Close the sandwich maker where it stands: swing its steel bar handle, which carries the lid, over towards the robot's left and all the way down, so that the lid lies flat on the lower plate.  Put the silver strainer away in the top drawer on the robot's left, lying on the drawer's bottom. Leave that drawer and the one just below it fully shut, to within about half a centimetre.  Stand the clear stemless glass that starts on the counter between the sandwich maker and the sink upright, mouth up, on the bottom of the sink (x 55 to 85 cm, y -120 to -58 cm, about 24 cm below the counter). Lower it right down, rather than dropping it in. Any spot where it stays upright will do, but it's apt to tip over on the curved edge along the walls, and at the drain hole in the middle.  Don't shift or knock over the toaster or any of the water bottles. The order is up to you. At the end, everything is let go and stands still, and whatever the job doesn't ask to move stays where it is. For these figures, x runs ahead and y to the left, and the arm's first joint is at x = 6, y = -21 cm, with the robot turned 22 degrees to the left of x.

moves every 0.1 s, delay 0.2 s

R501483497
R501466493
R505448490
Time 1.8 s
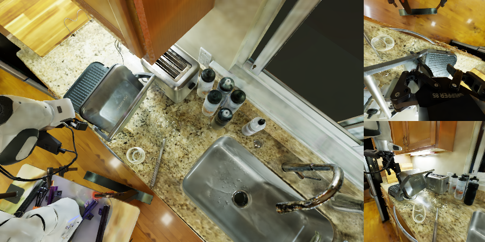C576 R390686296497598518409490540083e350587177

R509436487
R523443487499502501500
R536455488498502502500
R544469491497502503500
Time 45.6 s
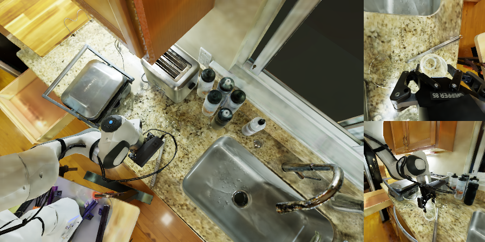C576 R458732268522596482436500423083e379592221

R499499501500500500460
R499499501500500500460
R499499500500500500460
R500499500500500501460
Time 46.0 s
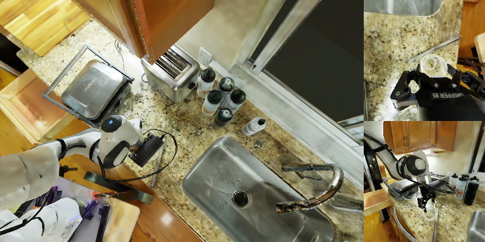C576 R458732268522596482436500423078e379592221

R500499500500500501460
R500499500500500501460
hold
hold
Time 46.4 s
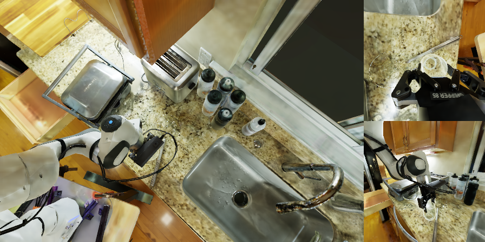C576 R458732268522596482436500423076e379592221

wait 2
R499483500
R499467500
R501451499
R502441498
R504441496
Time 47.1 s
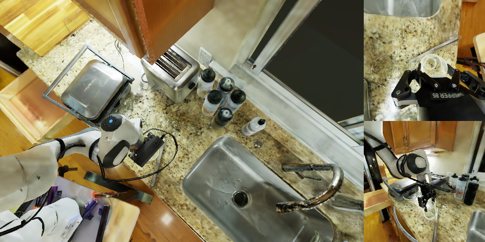C576 R459729268521596481435499424076e378591219

R504445494
R503459494
R503471494
R501484496
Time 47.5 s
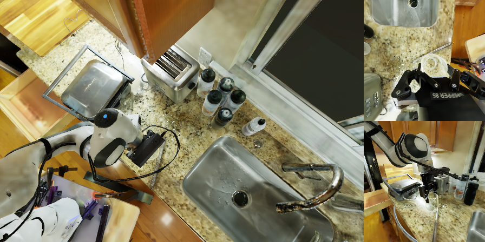C576 R461712267522596482435500424076e372588211

R499493498
R499498499
hold
hold
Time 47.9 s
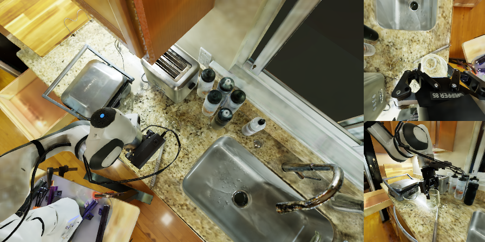C576 R462707266522596482436500424076e370587208

hold
hold
hold
hold
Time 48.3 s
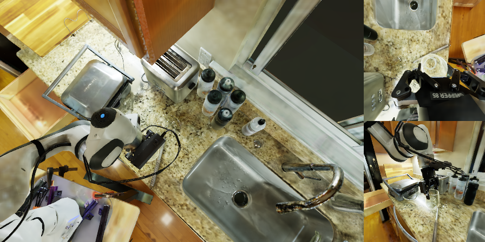C576 R462707266521596482436500423076e370587208

hold
hold
hold
hold
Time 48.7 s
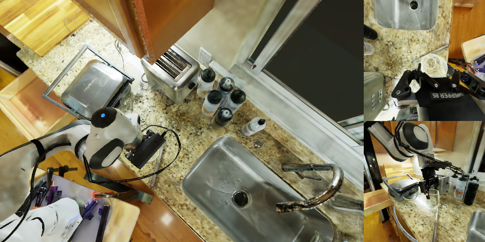C576 R462707266521596482436499423076e370587208

R513501493
R526501487
R534502484
R542504482
R546506482
R548507483
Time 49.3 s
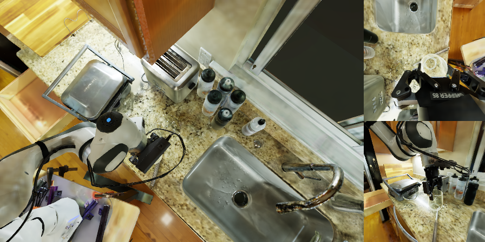C576 R467706262520596482436499423076e372587208

R550508484
R552508484
R551509484
R552509483
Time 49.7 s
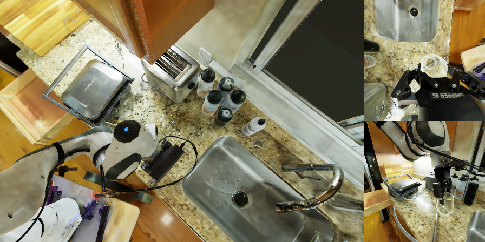C576 R479706255519596482436498423076e376589211

R553509483
R552508483
R553508483
R553509483
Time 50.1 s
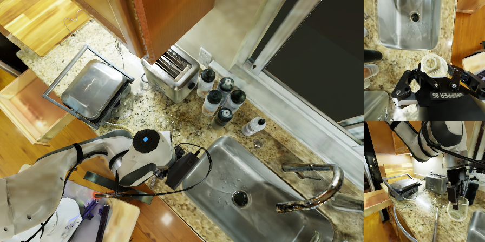C576 R491706249519596482436498423076e382591215

R553509483
R553510482
R554510481
R553510481
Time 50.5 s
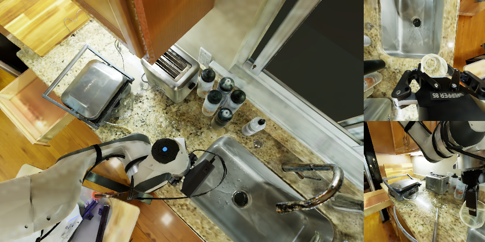C576 R504706243519596482436499423076e389595218

R553512481
R552514481
R550515482
R547523483
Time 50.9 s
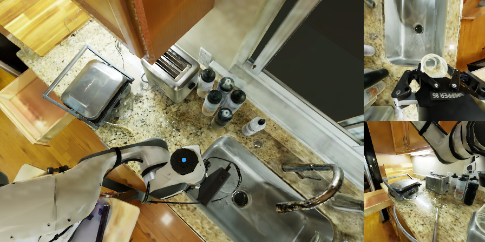C576 R518707237521596482436500423076e397600221

R546529483
R543534484
R537542487
R532548489
